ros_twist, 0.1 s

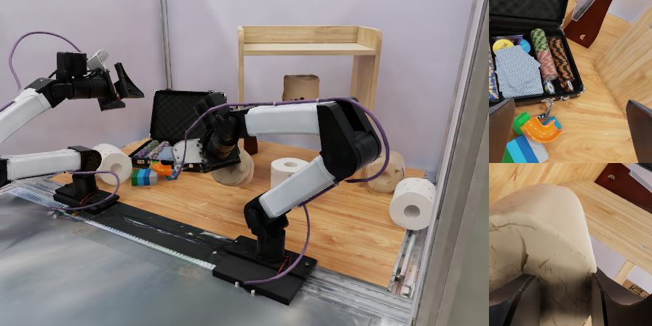R 153 -93 174, 54 58 -61, 30 54 79, 36. L 190 271 280, 99 -10 -14, -3 -89 46, 91. Camera -668 -616 553, 80 45 -38, 49 -87 0

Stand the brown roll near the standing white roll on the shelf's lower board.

right_twist: {linear: {x: 0.035, y: -0.032, z: 0.068}, angular: {x: 0.57, y: 0.54, z: -0.84}}
right_gripper: {position: 0.000}
left_twist: {linear: {x: 0.000, y: 0.000, z: 0.000}, angular: {x: 0.00, y: 0.00, z: 0.00}}
left_gripper: {position: 0.091}
